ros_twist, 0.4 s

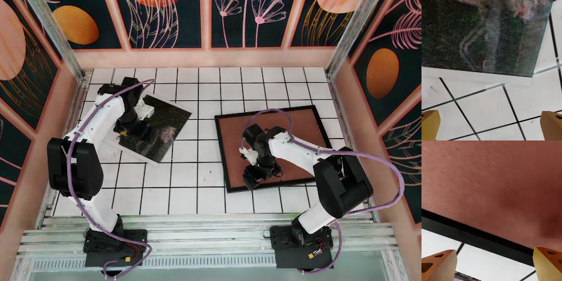R 188 -182 41, -14 2 -99, 51 -86 -9, 60. L 327 243 125, 5 -1 -100, -37 -93 -1, 78. Camera -165 1 948, 50 -1 -87, -2 -100 0

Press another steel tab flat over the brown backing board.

right_twist: {linear: {x: 0.006, y: 0.006, z: -0.011}, angular: {x: -0.02, y: 0.05, z: -0.01}}
right_gripper: {position: 0.060}
left_twist: {linear: {x: 0.000, y: 0.000, z: 0.000}, angular: {x: 0.00, y: 0.00, z: 0.00}}
left_gripper: {position: 0.080}
